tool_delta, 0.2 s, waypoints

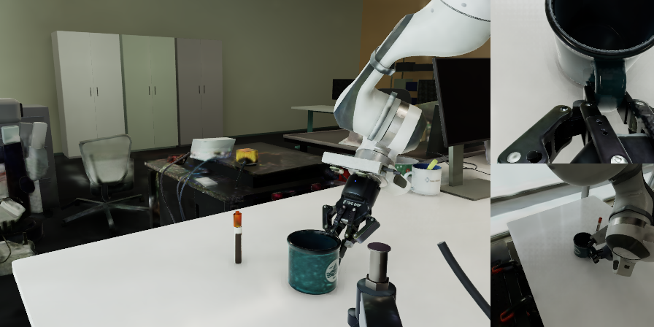R 190 358 795, -46 78 -43, -68 0 73, 26. Camera 408, 0 21 98, 100 0 0

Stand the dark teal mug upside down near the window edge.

R531497487501474501474
